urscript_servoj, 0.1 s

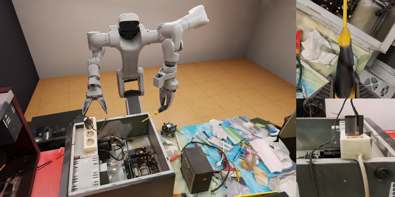R joints -144 4 9 -167 5 -23 6, 216 -263 184, 94 -1 -35, -1 -100 0, 119. L joints -59 36 117 -101 -109 79 -10, 310 127 252, 4 -6 -100, -85 -53 0, 29. Base. Camera 1148 -144 896, -81 17 -56, 20 98 0
servoj([-2.5130, 0.0678, 0.1586, -2.9103, 0.0947, -0.4023, 0.1039]) # right
rq_move(3) # right
servoj([-1.0313, 0.6288, 2.0380, -1.7668, -1.9100, 1.3803, -0.1822]) # left
rq_move(194) # left
set_base([0.000, 0.000, 0.0000])

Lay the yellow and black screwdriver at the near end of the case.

servoj([-1.0216, 0.5442, 2.0433, -1.7439, -1.7515, 1.3351, -0.3654]) # left
rq_move(255) # left
